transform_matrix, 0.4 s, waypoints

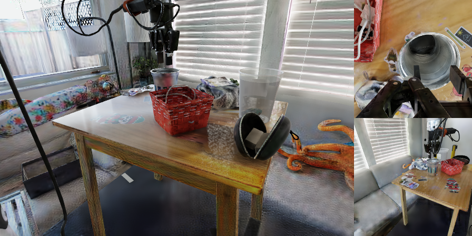R 547 108 153, 2 0 -100, 10 100 0, 46. Camera 106 -439 248, 61 69 -39, 74 -67 -2
matrix: -0.995 0.096 0.018 0.547 0.096 0.995 -0.001 0.108 -0.018 0.001 -1.000 0.153; gripper: 0.046

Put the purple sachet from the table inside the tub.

matrix: -0.990 -0.065 -0.128 0.615 -0.064 0.998 -0.010 0.263 0.129 -0.002 -0.992 0.119; gripper: 0.047
